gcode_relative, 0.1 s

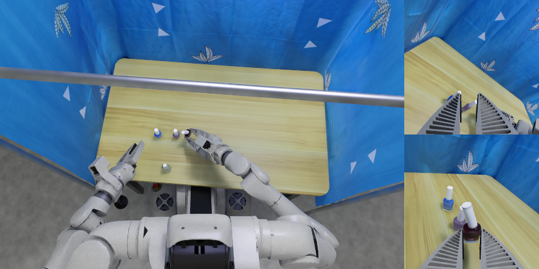R 426 46 75, 57 59 -57, 81 -53 26, 31. L 334 235 211, 84 -30 -45, 6 -78 63, 30. Camera -5 -8 1299, 33 0 -94, 0 -100 0

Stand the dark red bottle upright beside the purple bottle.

T1 G91 G1 X2.1 Y-4.0 Z-11.5 A1.3 B1.7 C-1.9 S0.0
T2 G91 G1 X0.7 Y0.5 Z0.8 A0.4 B-0.4 C0.0 S31.8
